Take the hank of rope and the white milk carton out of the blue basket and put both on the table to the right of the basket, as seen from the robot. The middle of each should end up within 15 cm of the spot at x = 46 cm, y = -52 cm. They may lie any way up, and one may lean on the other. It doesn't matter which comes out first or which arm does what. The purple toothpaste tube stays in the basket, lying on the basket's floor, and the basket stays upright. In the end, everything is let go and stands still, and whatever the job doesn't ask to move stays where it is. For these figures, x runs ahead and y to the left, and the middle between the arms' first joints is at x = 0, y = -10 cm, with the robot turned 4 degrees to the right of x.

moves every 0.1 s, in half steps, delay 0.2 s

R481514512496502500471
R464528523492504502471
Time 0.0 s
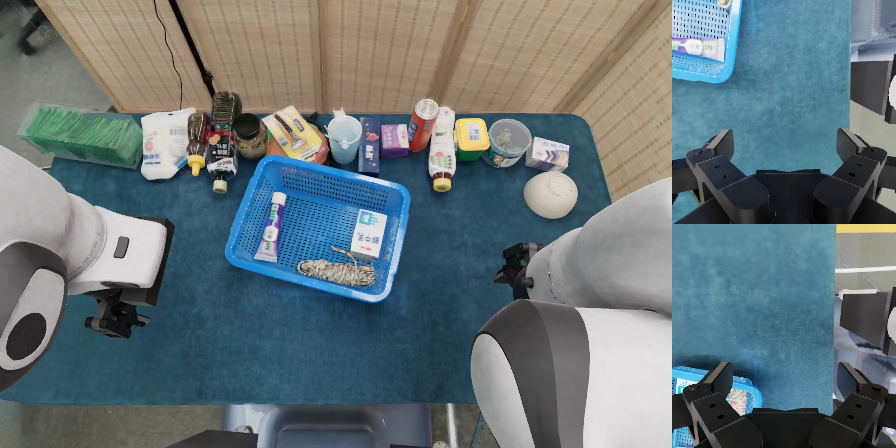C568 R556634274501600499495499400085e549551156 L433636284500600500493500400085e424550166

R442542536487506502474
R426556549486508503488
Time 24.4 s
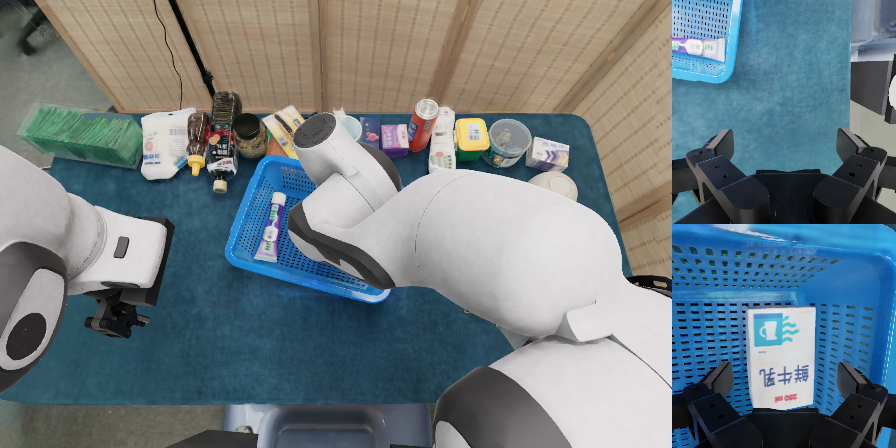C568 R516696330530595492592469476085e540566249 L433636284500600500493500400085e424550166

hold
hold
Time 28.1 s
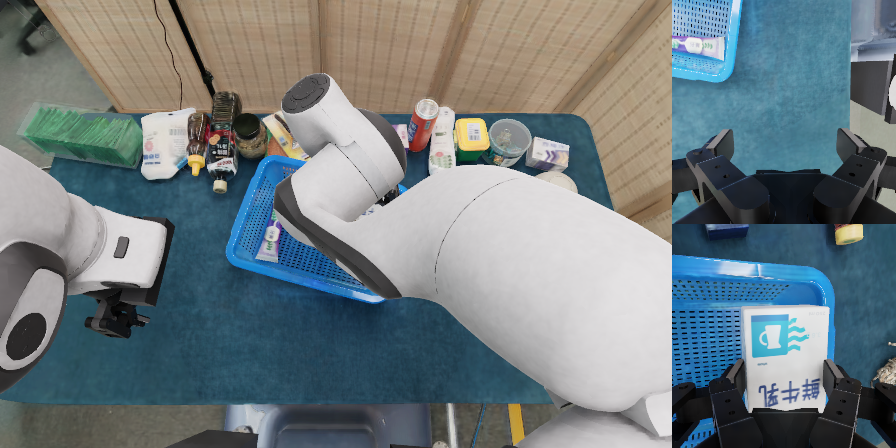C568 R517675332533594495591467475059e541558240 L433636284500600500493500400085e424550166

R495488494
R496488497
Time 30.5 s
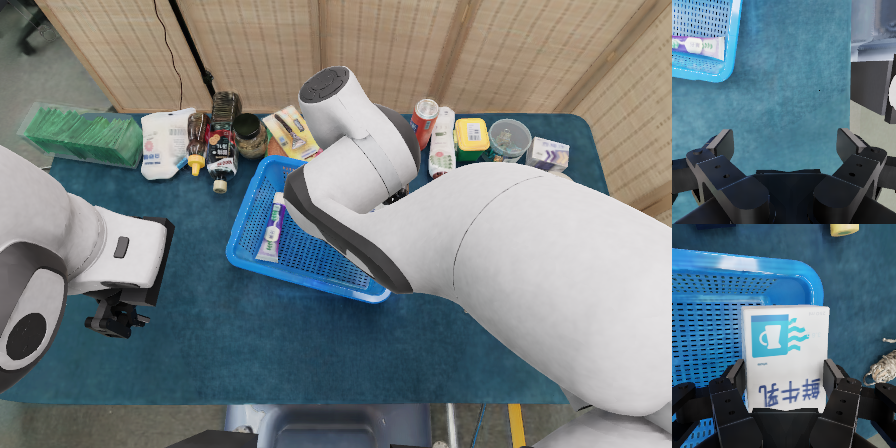C568 R523674331531595491592468477060e543557239 L433636284500600500493500400085e424550166

R576490490
R575490488
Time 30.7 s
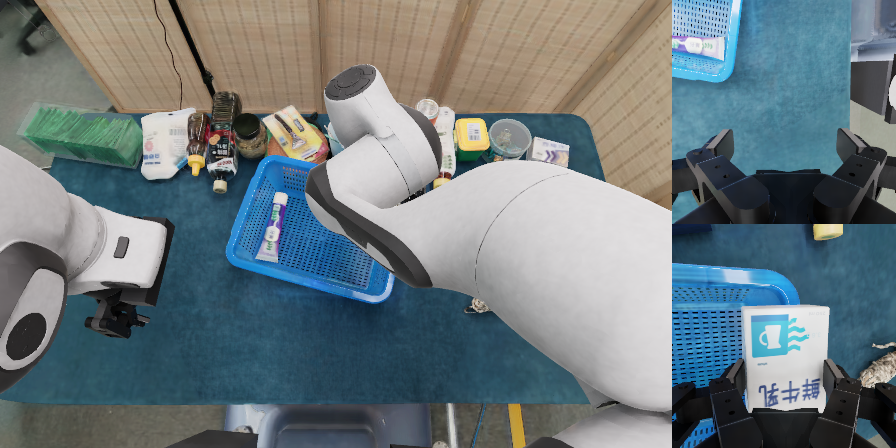C568 R531675332530595490592468477060e545557239 L433636284500600500493500400085e424550166

R585492490504498500490
R571492490
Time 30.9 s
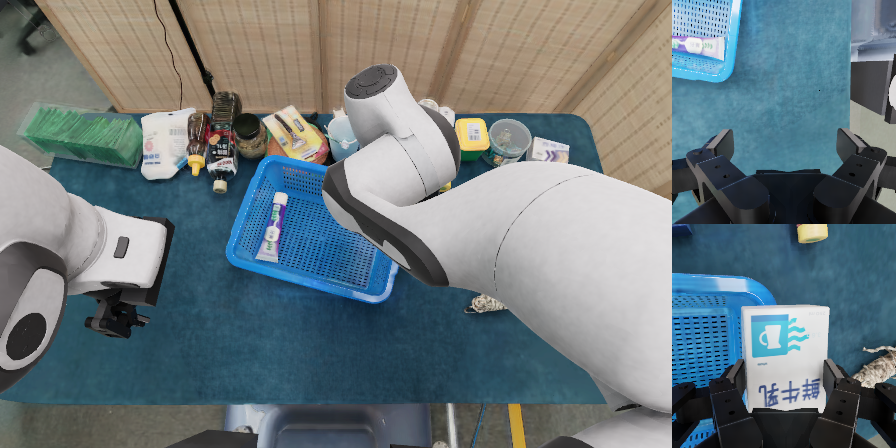C568 R536675332530595490592468476060e547556238 L433636284500600500493500400085e424550166

R577498492504498500490
R580504493506496499490
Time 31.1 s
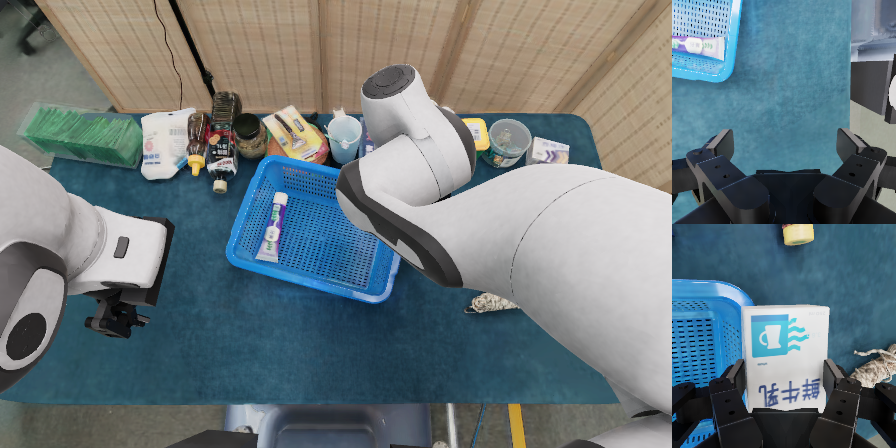C568 R542675332530595490592468476060e548555237 L433636284500600500493500400085e424550166

R588510493506496499490
R571506493506496499490
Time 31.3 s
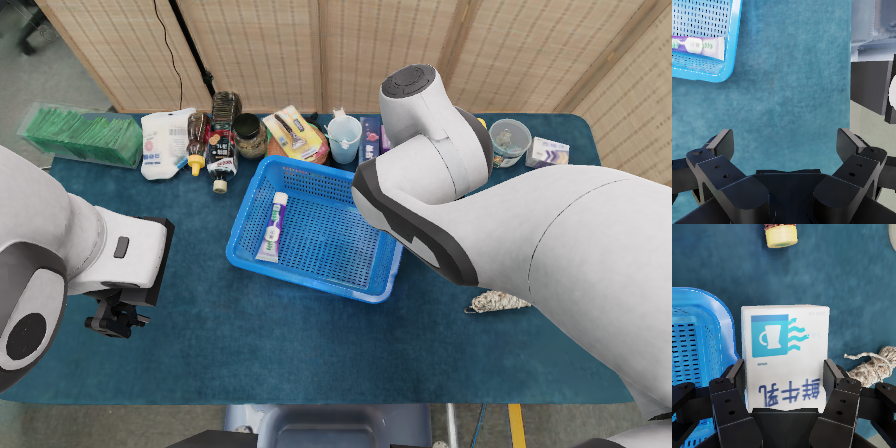C568 R548675332530595489592469476060e550555237 L433636284500600500493500400085e424550166

R575512493505496497490
R576518495505496497490
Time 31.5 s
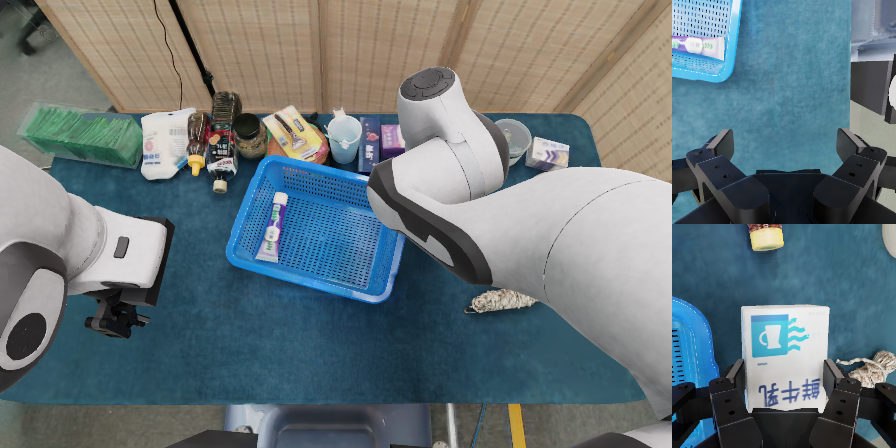C568 R554676331529595489592469476060e551555237 L433636284500600500493500400085e424550166

R586524496504494495490
R571520497504494495490
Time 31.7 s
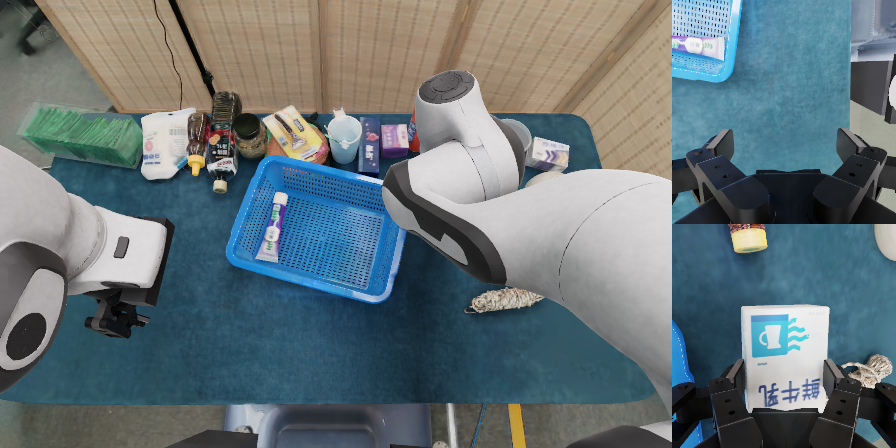C568 R559678331528595489592470475060e553555237 L433636284500600500493500400085e424550166

R572532499504494495490
R569546503504494495490
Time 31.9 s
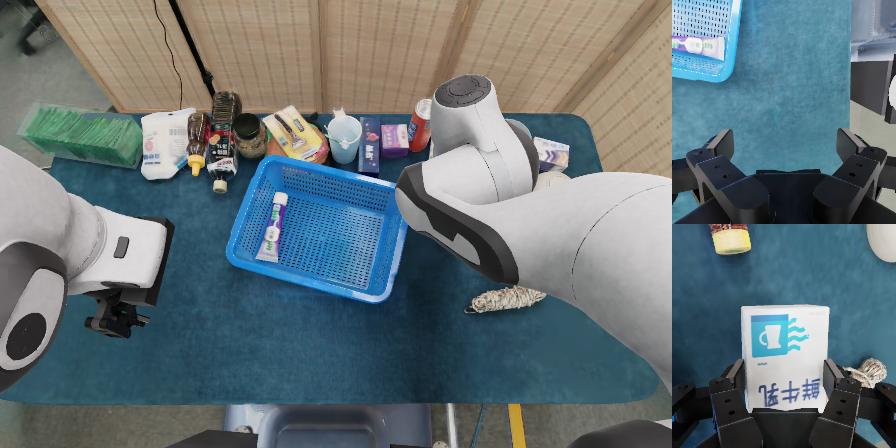C568 R565679331528595489592470475060e554555237 L433636284500600500493500400085e424550166

R575558506504494495490
R561550505504494495490
